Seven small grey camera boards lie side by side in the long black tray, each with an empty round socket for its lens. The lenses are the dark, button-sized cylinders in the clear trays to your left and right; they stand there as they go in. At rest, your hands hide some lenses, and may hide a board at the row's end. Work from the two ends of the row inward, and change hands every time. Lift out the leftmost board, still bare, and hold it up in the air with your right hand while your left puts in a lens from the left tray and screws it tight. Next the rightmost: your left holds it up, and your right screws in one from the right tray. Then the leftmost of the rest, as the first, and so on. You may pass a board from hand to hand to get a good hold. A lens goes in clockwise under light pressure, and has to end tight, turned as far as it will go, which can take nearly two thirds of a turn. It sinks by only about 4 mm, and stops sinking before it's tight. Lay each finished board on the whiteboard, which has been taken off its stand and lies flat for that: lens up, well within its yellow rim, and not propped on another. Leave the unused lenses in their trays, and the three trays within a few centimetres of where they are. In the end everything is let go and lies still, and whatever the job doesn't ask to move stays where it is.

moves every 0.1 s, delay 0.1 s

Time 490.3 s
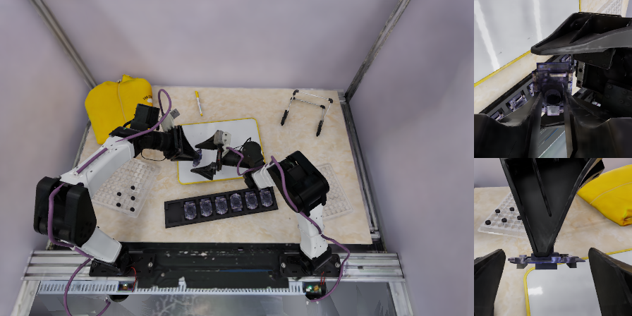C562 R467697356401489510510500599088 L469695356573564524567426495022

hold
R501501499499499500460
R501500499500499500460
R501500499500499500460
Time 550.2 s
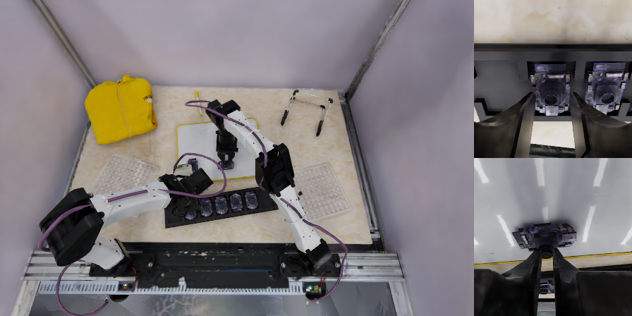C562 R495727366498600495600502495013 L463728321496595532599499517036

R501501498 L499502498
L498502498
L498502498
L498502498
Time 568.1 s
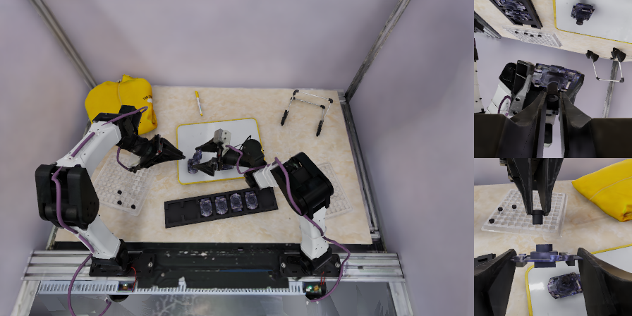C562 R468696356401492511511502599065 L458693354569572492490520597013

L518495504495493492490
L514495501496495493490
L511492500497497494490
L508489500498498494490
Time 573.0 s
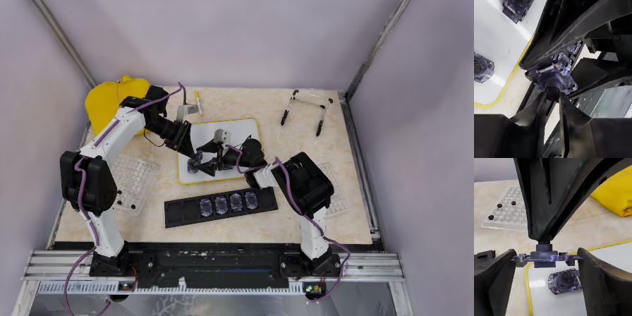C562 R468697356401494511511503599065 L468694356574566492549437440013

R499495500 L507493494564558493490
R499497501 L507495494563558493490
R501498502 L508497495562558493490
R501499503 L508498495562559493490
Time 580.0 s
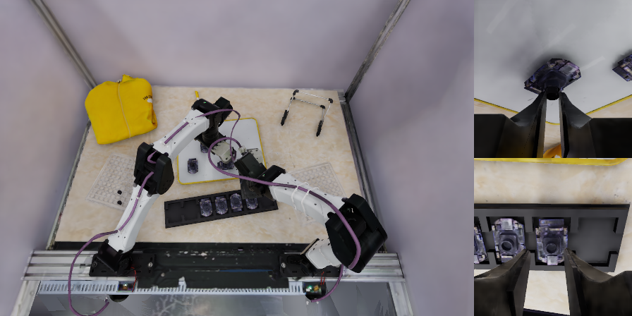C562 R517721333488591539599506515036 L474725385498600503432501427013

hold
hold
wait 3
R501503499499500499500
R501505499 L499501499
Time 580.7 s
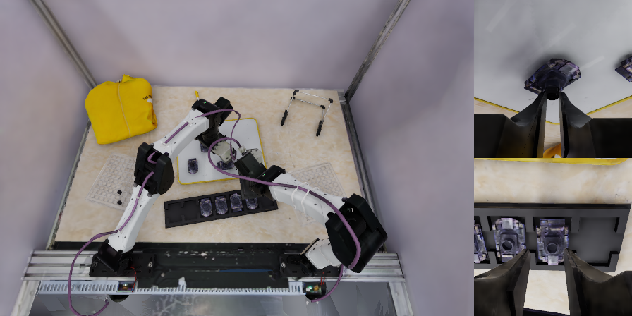C562 R517721333488591539599507515036 L474725385498600504432501427013

R502511497497499497500 L499502499
R502515495496499496500 L499503499
R503519494495499495500 L500503498
R503519493495498495500 L500502499499500500490
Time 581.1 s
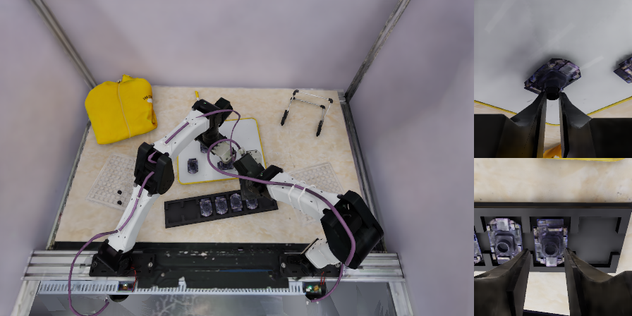C562 R517724332491593536599504515036 L473726385497600503432500427013

R502516494496498496500
R502512494497498497500
R501508496498498498500
R500505497
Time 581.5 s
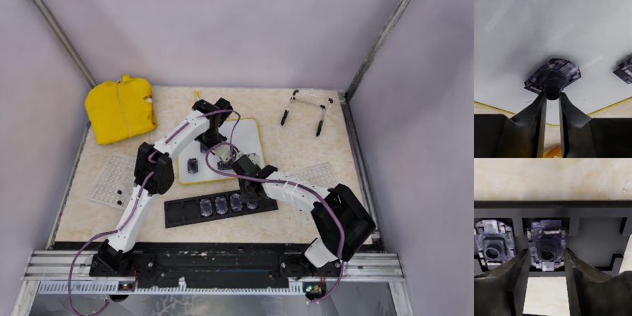C562 R518728330494595531599501515036 L473726385497600503432500427013

R500503497
R500502497
R499501498
R500502498
R500502498
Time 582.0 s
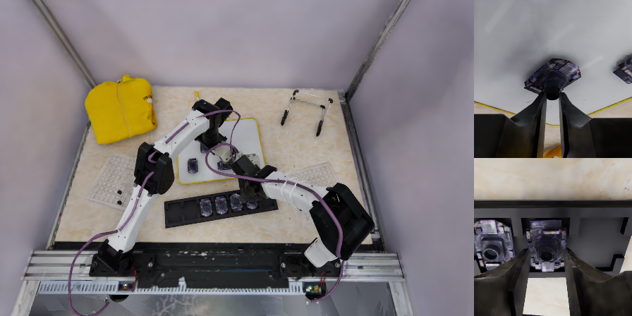C562 R518729330495595531599501516036 L473726385497600503432500427013

R500502498
R500501499
R501501499
R501502499
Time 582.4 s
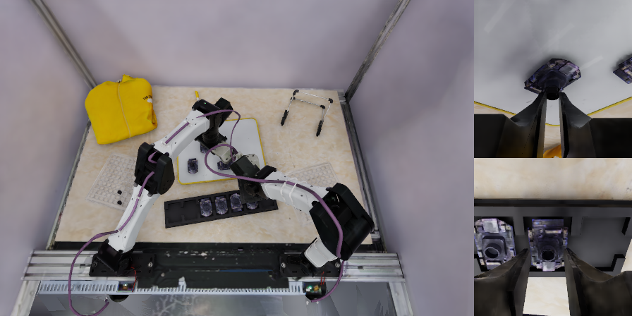C562 R518729330494595531599500517036 L473726385497600503432500427013

R501501499
R501501499
R502502499
R502502499
R501501499
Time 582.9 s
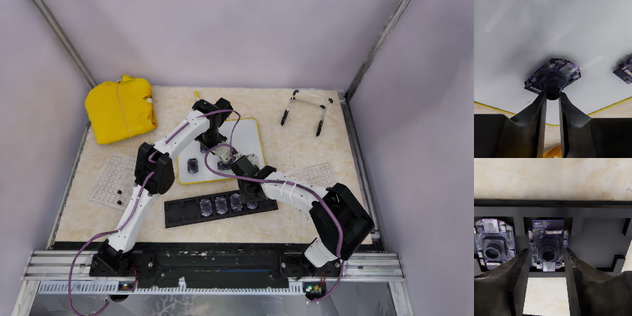C562 R518729330494595531599500517036 L473726385497600503432500427013

hold
hold
hold
R500500500500501500464 L500501500500501500528
R500500500500501500464 L500501500500501500528
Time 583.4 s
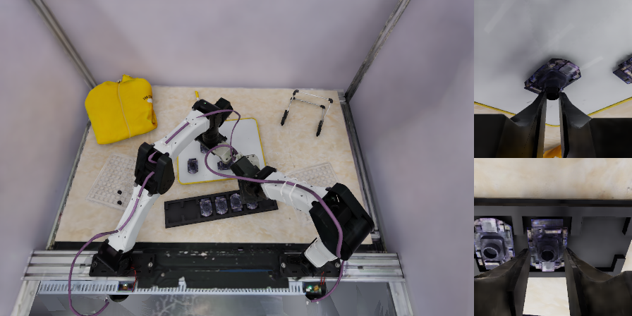C562 R518729330494595531599500517029 L473726385497600503432500427014

R500500500500501500478 L500501500500500500525
R500500500500500500479
R500500500500500500479
hold
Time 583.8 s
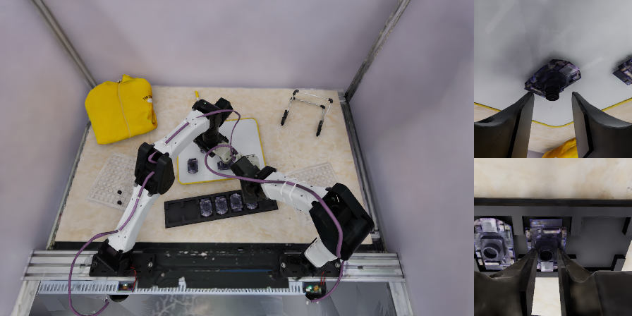C562 R518729330494595531599500517022 L474726384498600502432500427039

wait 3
R500496501501500501490 L500497501501500500500
R499492502502500502490 L500493501
R498482504505501504490 L500484502503500498500
R496473506508501507490 L500476503505500497500
R495464507510501509490 L501467503506500496500
R494460508512501510490 L503458503508499494500
R496464506510501509490 L505451503510495488540
R497469505509501508490 L506449500510491483540
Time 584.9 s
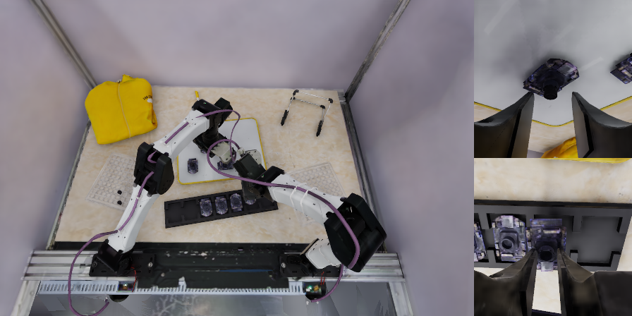C562 R516720332487591539598507517022 L473725384498600503432501427046

R494473509504501510490 L510454495509484474535
R492475513501501512490 L514459496508479467509
R485472523496500518490 L515463494506475459506
R478464532494500523490 L519462497506472453500
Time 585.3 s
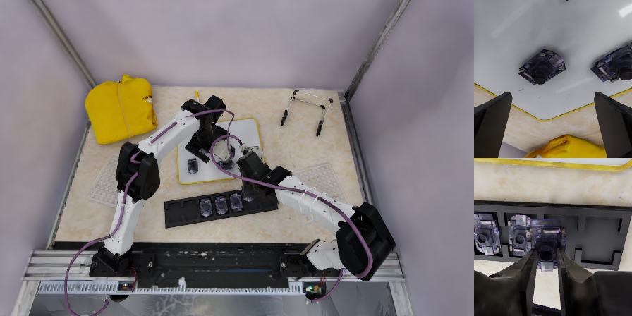C562 R515715333480589542598514517022 L473717378514599505443512419087

R470458540491499529490 L523459495504472446500
R466458539489497532490 L528454496503472441500
R465459536487496534490 L531450495500476437500
R464457534487496535490 L532447495498480435500
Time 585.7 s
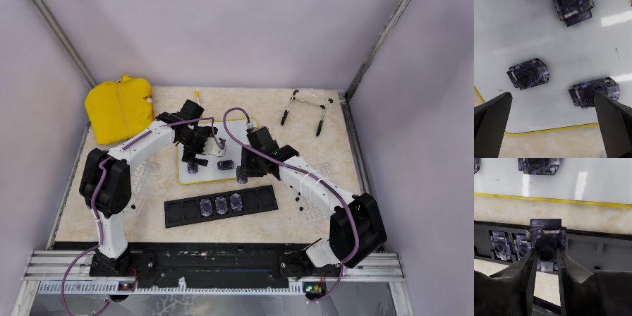C562 R509705347460584537592539511022 L473715370550586511478525406087

R465458529488496533490 L533445494497486435500
R467459525489496531490 L532443493496491437500
R474466516491496525490 L530441491497498441500
R480471512494497520490 L527438490498502444500
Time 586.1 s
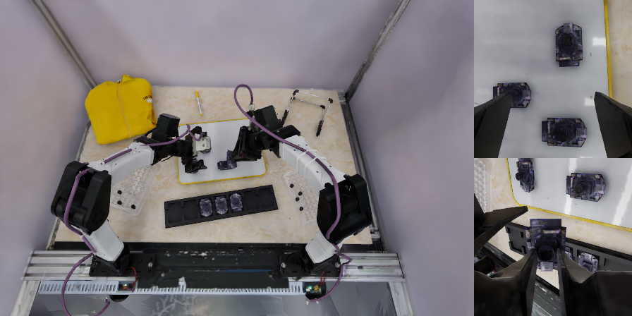C562 R501698357438574527578563506022 L477712364583553518512515402087

R487476507497498514490 L523437489500506451500
R491479505500499510490 L519438486501508456500
R493481506502499507490 L515447485502509463500
R495483507502499506490 L510458484501510469500
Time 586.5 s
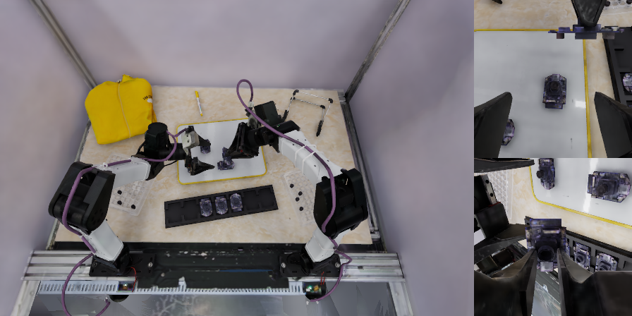C562 R498696358431569522571570502022 L483703361597517517517502401087

R495483507503499506490 L506465486502508477500
R496484507503499505490 L503466489504507483500
R497488506502500504490 L500469493506504488500
R498492505502500503490 L499475496506502492500
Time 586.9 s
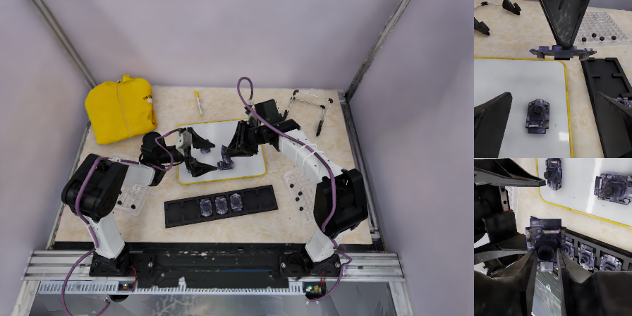C562 R497693359429567523569572504022 L486698357600498510510494401087

R499496503 L498485498505501495500
L497490500504500497500
L497493500503499498500
L497494501503499498500
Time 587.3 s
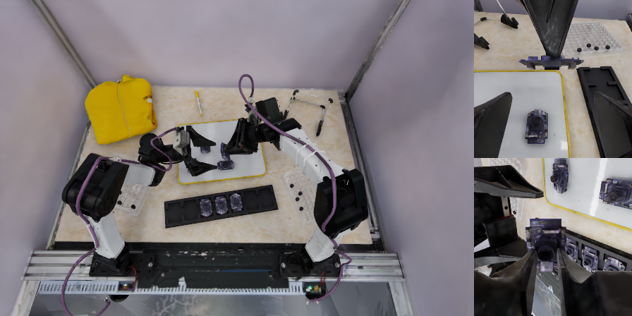C562 R496691360427565523567574505022 L486694357599493507507496400087

L497495501502499498500
L498495501
L499498501
hold
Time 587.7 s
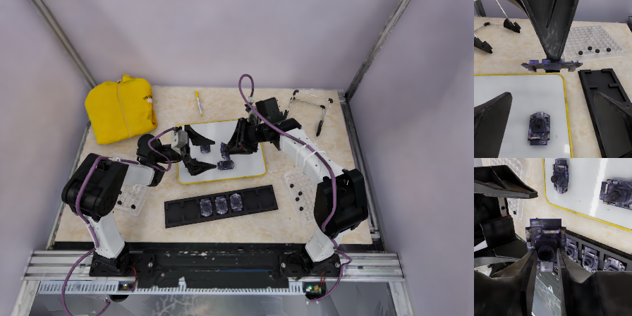C562 R496691360427565524567574505022 L485693357599491508508498400087

hold
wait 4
L506500501
L513499501
L524497503
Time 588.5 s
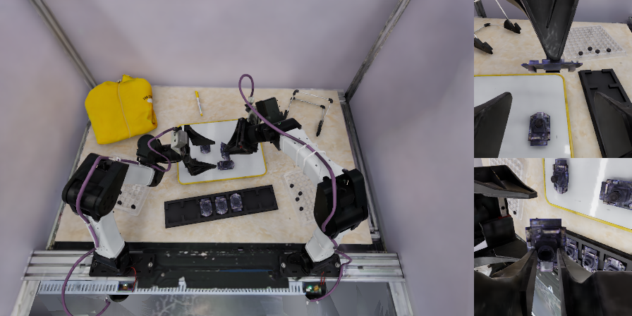C562 R496691360427565524567574505022 L485693357599491508508498400087

L533495506499499499500
L535492508
L531491511501497498500
L519492512501496498500
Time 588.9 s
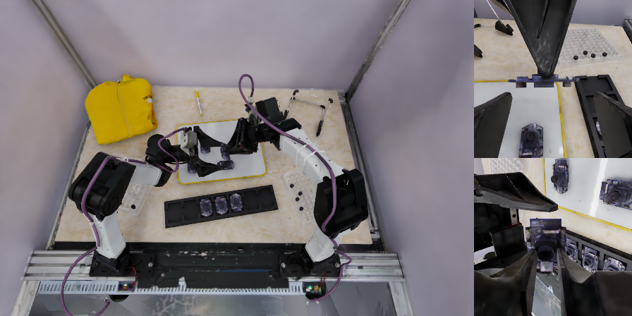C562 R496691360427565524567574505022 L493693355599491505505496400087

L511492512502496498500
L506492510502496499500
L506491508503497499500
L506490507503498499500
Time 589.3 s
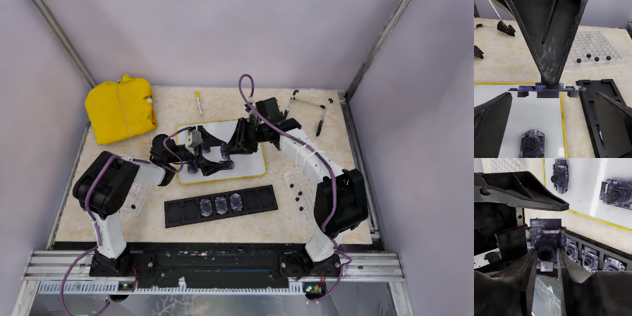C562 R496691360427565524567574505022 L496694357599491508507495400087

L506490506503498499500
L505491505503499499500
L503493503
L501495501
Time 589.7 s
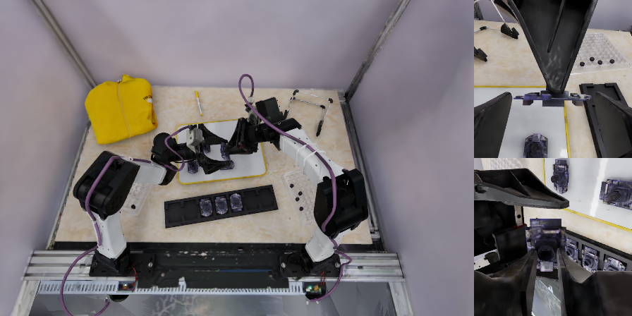C562 R496691360427565524567574505022 L497693358599490509509495400087

L500497501
L500497500
L500497499
L500497499
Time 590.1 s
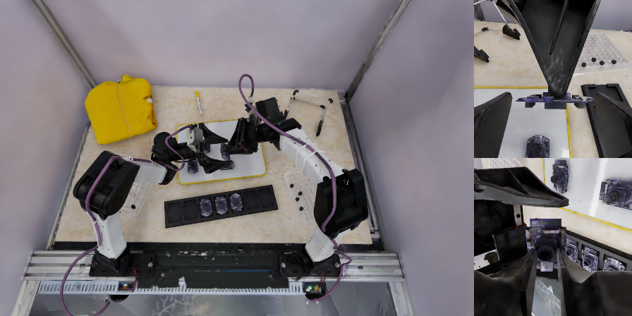C562 R496691360427565524567574505022 L497692359599490509509496400087

L500497499
L500497499
L500497499
L500497499
L500498499
L500498499
L500498499501500500460
L500498499501500500460
L500498499500500500460
R500500498 L499498501500500499460
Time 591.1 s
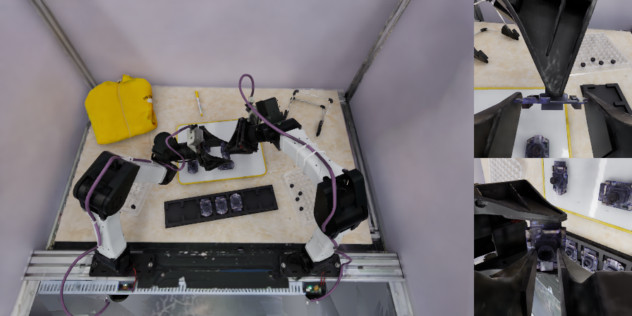C562 R497691360428565524567574505022 L497692358599490509508496400065

R500500498 L499498501500500499460
R500500498 L499498501500500499460
L499498501
R499500498
R500500498
hold
R500500499499500500525
R500500498499500500525
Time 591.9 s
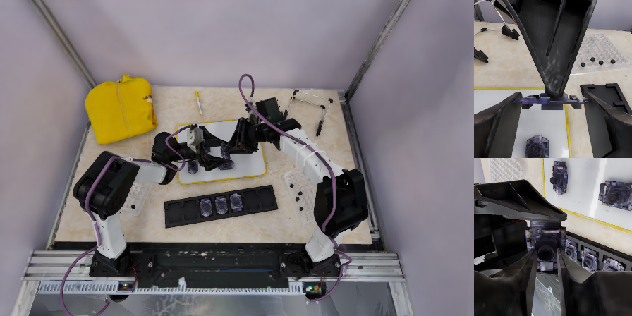C562 R497691360428565524567574505022 L497692358599491509508496400065

R500500498499500500523
hold
hold
hold
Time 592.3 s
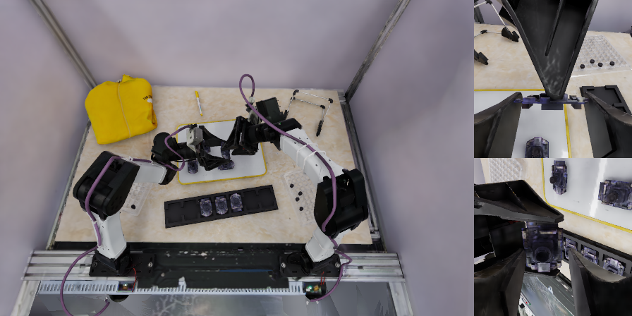C562 R497691360428565524567574504046 L497691358599490509508496400065

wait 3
R503497500
R505495500
R511490500
R515485501
R521480502502499499500
R522474504505497499500 L499503501
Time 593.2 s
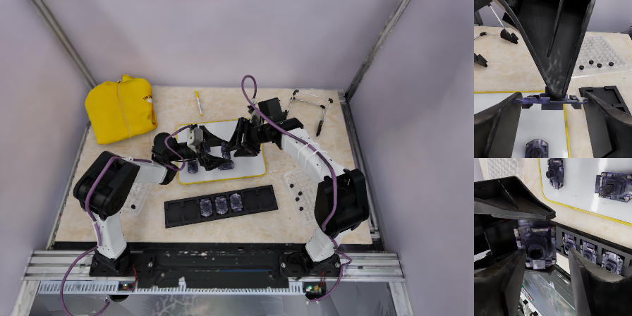C562 R499692359428566521568574500046 L498691358599489508507498400065

R528478500509491496500 L498505501
R533485494512484493500 L498505501
R538497482515473488484 L498505501
R542506474518464484484 L499505501
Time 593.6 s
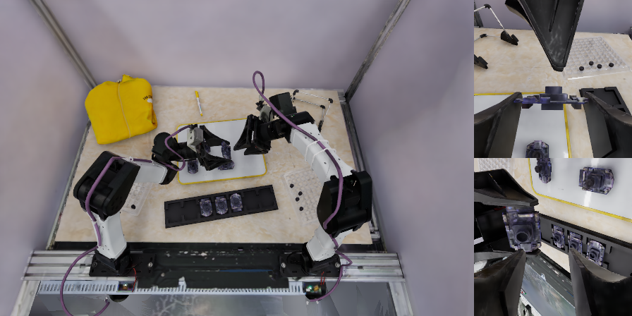C562 R508690358431570519572570506044 L498690358599489507507498400065

R550515466521455480489 L499505500
R558523462523449476500 L500505500
R567529459526444473500 L500505500
R573533456527440470500 L500505500
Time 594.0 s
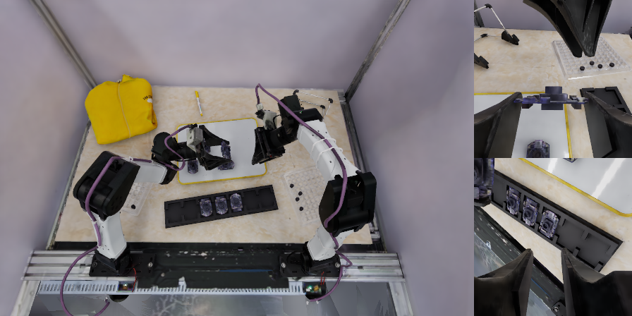C562 R522696349440580505573553543031 L498690358599489508507498400065

R577536453527438468500 L500505500
R578537457527438467500 L500505500
R575537463526440468500 L500504500
R571536471526442469500 L500504500
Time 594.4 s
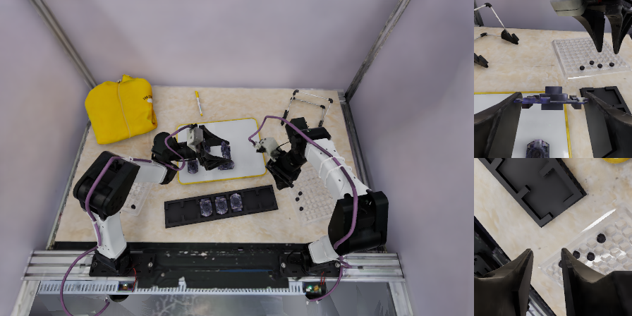C562 R543707331464593496547522585031 L498691358599489508508497400064

R559534483524447473500 L500503499
R549532492523452475500 L500503499
R533526503519462480500 L500502499
R521521509515470484500 L500502499
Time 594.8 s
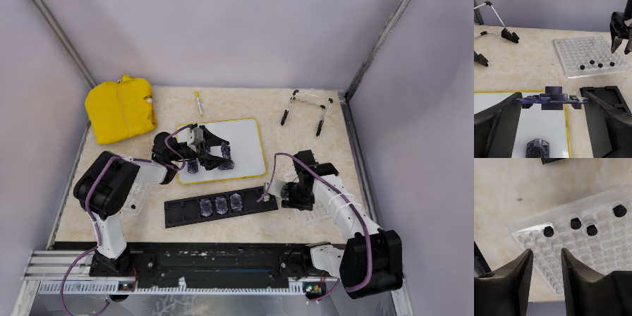C562 R559719319488599502504498600031 L498691358599489508508497400064

R508513516511481489500
R499509518508488493500
R495504516506493495500
R496503513504496497500
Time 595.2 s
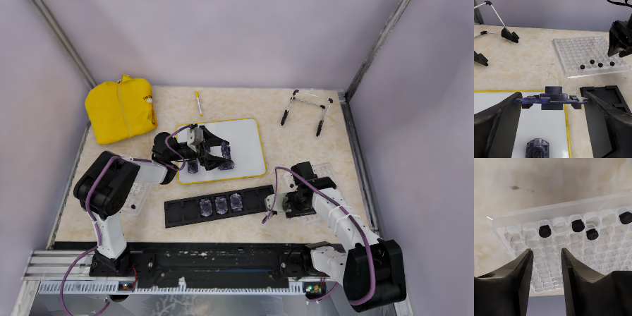C562 R562724320496599510486490598031 L498691358599489508508497400064

R499502508502497497500
R500502505500498498500
R501502503
R500502503
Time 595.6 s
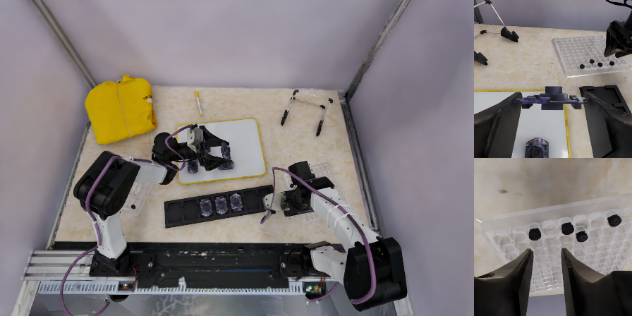C562 R561724322496599512484487598031 L498692358599490508508497400064

R500502503
R500501503
R500499503
R500498503
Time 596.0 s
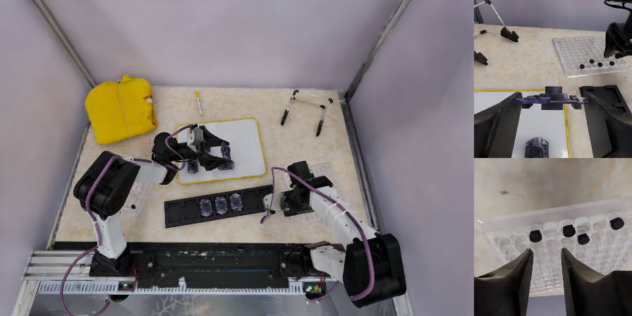C562 R562725322497599511483489598031 L498692358599490508508497400064

R500498502
R500498502
R499498502
R499498502
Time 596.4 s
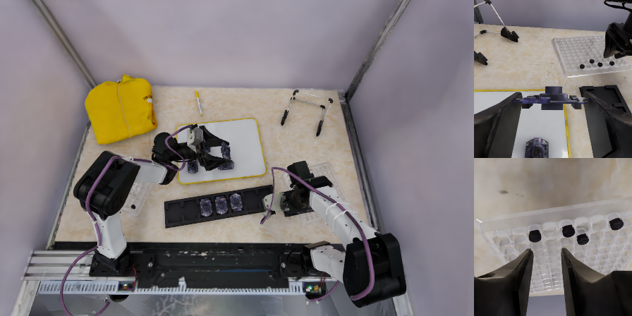C562 R561725322497599511482489598031 L498692358599490508508497400064

R499498502
R500498502
R500499502
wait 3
R501503499499501499500
R501506497497501499500
R501511495494500498500
R502514493491500498500
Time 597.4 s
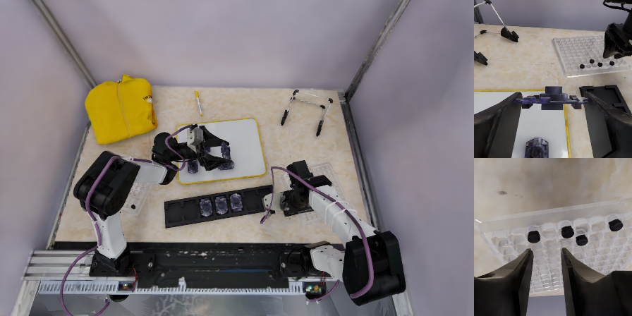C562 R561726322498600510482490598031 L498692358599490508508497400064

R502514492492500498500
R501512493493500498500
R501506496496500499500
R501504497
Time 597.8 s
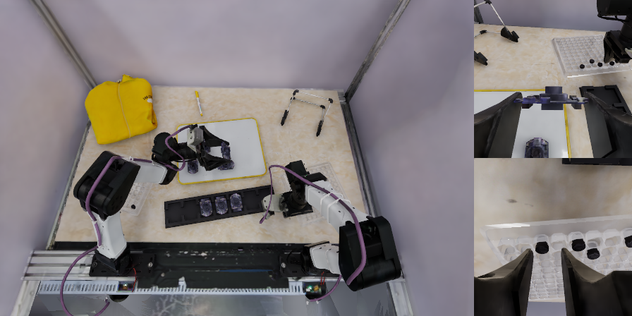C562 R562730320500600501481499598031 L498692358599490508508497400064

R500501498
hold
hold
R501500498
R501501498
R501501498
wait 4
R500501499500501500470
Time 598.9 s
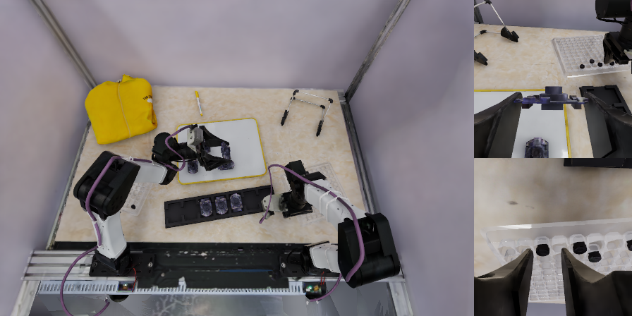C562 R562730320500600500481500598031 L498692358599490508508497400064

R500501499500500500470
R500501499500500500482
R500501498500500500488
R500501498500500500488
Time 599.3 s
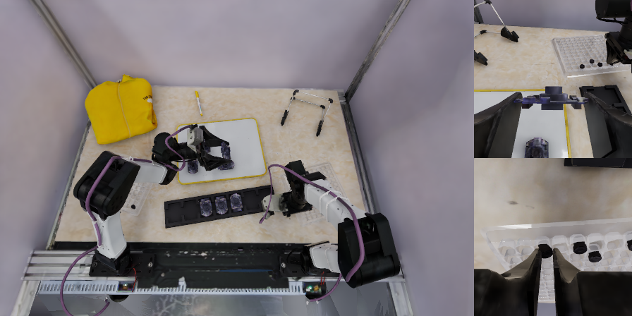C562 R562730320500600500481500598013 L498692358599490508508497400064

R501501498500500499488
R501501498
R500501498
R500501498
R499500498
R499497500501501501490
R499494501503501501490
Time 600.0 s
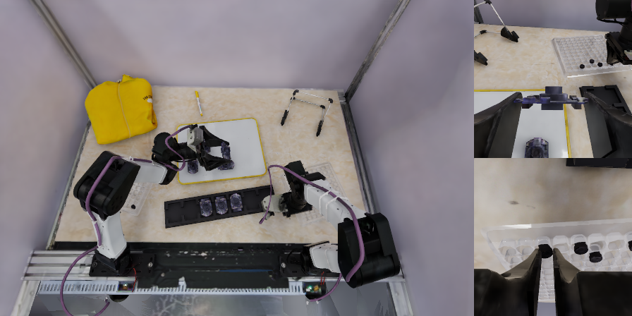C562 R562730320501600500481500598014 L498692358599490508508497400064

R499487503507501502490
R499480506511501503490
R497476508513501504490
R496474508512500505490
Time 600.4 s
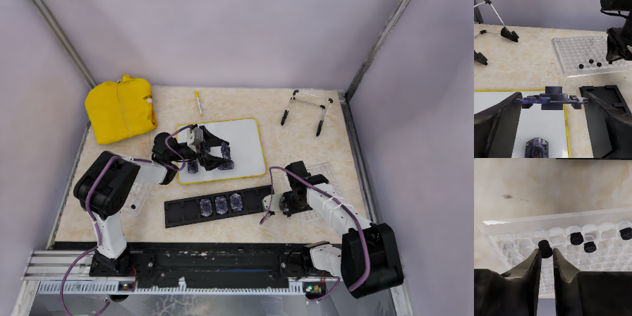C562 R562727322499600509481491598014 L498692358599490508508497400064

R488473510509497507490
R479470514506493510490
R464464523505487514490
R452458531504482518490
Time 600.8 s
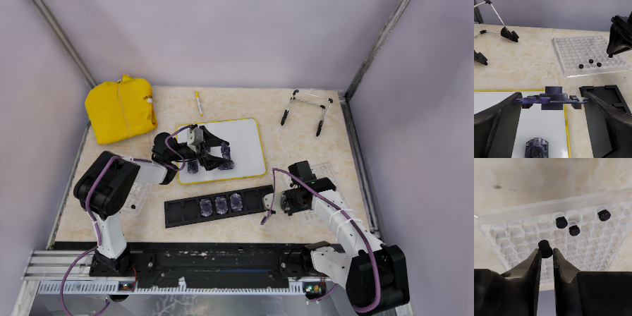C562 R559720324494598518480481596014 L498692358599490508508497400064

R441454535503478522490
R435454535501475524490
R430451536500472527490
R427448536500470528490
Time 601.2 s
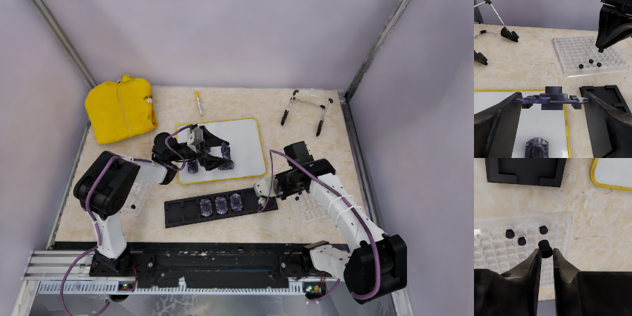C562 R545707336473594519467472590014 L498692358599490508508497400064

R426447535500469529490
R426448532501469529490
R430452526501471528490
R435455522500472526490
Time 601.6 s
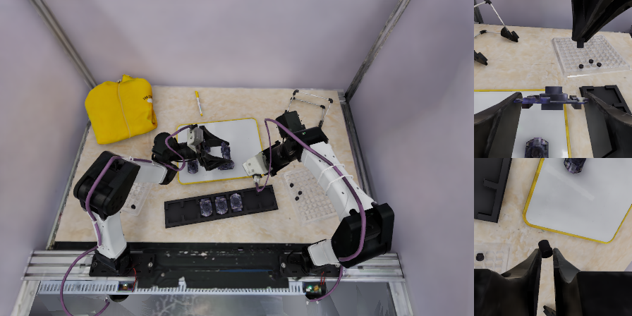C562 R525693351448585511452461579014 L498692358599490508508497400064

R442463516501475523490
R448470512501478520490
R459484501502482515490
R467492497502486512490
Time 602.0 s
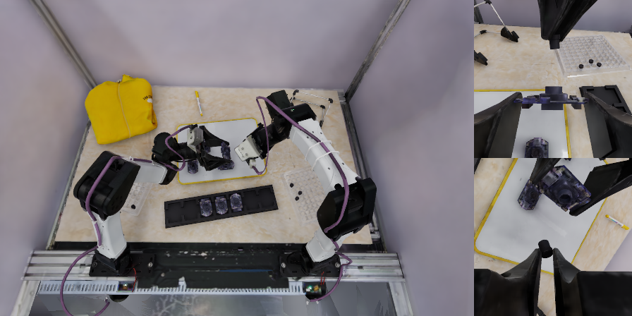C562 R510685359433575500444450566014 L498692358599490508508497400064

R474497495503489509490
R478500497504492508490
R481502499504494507490
R484503499503495506490
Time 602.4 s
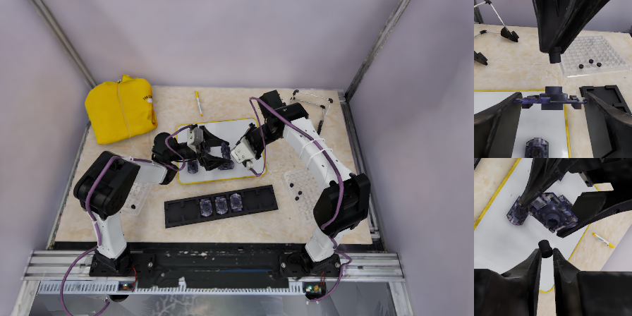C562 R504685358431572495440446560014 L498692358599490508508497400064

R488497501503496506490
R490493502502497506490
R492493501501497506490
R493494500501497505490
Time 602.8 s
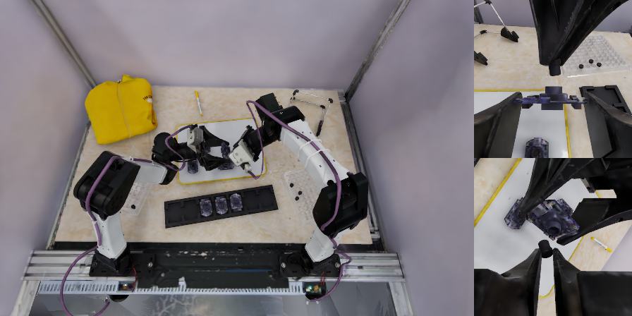C562 R502687358430572495440445558014 L498692358599490508508497400064

R493494500501497505490
R493494500500498505490
R493494500500498505490
R495496501500499504490
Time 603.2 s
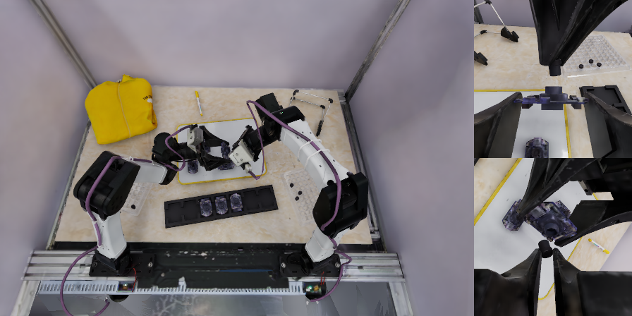C562 R502686358429570495440443557014 L498692358599490508508497400064

R497497501
R498498502
R500500501
hold
